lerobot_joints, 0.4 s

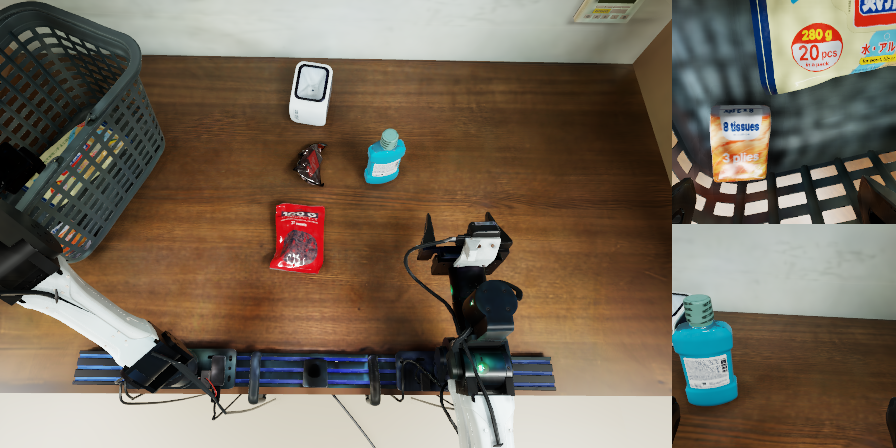R joints 1 0 2 -7 0 0, 243 -243 182, 100 1 -9, 2 -100 4, 96. L joints 44 120 114 -85 4 -9, 292 521 152, 3 -7 -100, 81 -59 6, 77. Camera -29 -26 843, 37 -1 -93, 1 -100 1
{"right_j1.pos": 0.9, "right_j2.pos": 0.0, "right_j3.pos": 1.6, "right_j4.pos": -6.7, "right_j5.pos": 0.4, "right_j6.pos": -0.2, "right_grip.pos": 100, "left_j1.pos": 44.1, "left_j2.pos": 120.4, "left_j3.pos": 114.0, "left_j4.pos": -84.8, "left_j5.pos": 3.9, "left_j6.pos": -8.8, "left_grip.pos": 80}

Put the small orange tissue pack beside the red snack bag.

{"right_j1.pos": 0.9, "right_j2.pos": 0.0, "right_j3.pos": 1.6, "right_j4.pos": -6.7, "right_j5.pos": 0.4, "right_j6.pos": -0.2, "right_grip.pos": 100, "left_j1.pos": 45.5, "left_j2.pos": 123.0, "left_j3.pos": 108.8, "left_j4.pos": -83.5, "left_j5.pos": 2.4, "left_j6.pos": -7.9, "left_grip.pos": 79}
